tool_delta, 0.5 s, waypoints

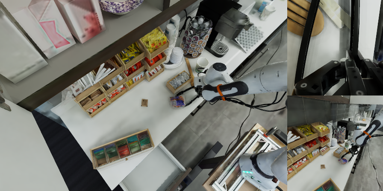R 402 1013 495, 0 100 -1, 65 -1 -76, 10. Camera 1037, 0 90 44, 100 0 0

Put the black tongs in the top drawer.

R430527395501500499490
